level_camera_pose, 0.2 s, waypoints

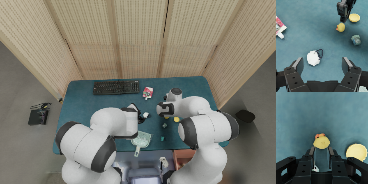R 253 1117 549, 0 100 0, 100 0 2, 21. L 35 1041 503, 59 71 39, 55 0 -84, 65. Camera 1193, 1 82 57, 100 -1 0
R563779387500600500600500502021 L509760376559571539555500416065

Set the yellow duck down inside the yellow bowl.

R564780388501600500600499502021
